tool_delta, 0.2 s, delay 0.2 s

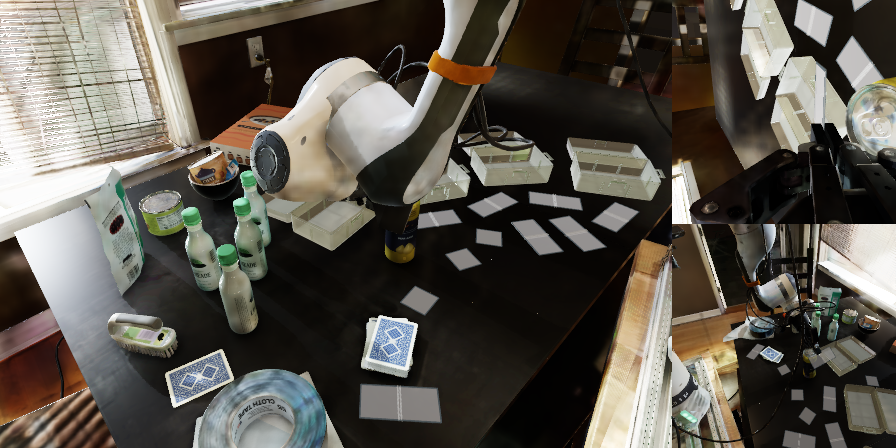R 108 381 642, 55 47 69, -31 88 -35, 5. Camera 546, -2 60 80, 100 3 0

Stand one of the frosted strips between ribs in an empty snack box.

R492464542476503499495
